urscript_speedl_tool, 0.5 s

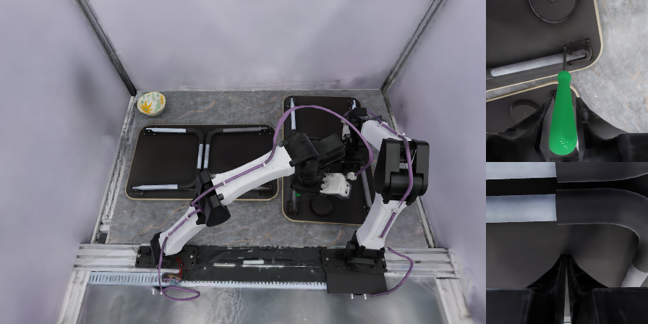R 355 921 465, 0 100 8, 100 1 -9, 0. L 159 774 322, 31 95 -5, -34 7 -94, 22. Camera 944, -3 88 47, 100 3 0

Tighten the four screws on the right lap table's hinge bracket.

speedl(in_tool([0.000, 0.000, 0.000, 0.00, 0.00, 0.00]), a=5) # right
rq_move(255) # right
speedl(in_tool([0.007, 0.009, 0.004, -0.12, -0.05, 0.66]), a=5) # left
rq_move(255) # left
